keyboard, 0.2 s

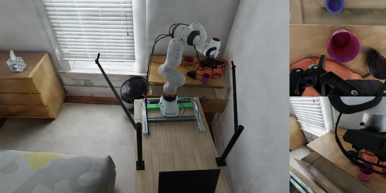R 613 1163 1526, 0 100 3, -100 0 8, 89. Camera 1310, 0 71 71, 100 0 0

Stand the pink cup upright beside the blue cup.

-
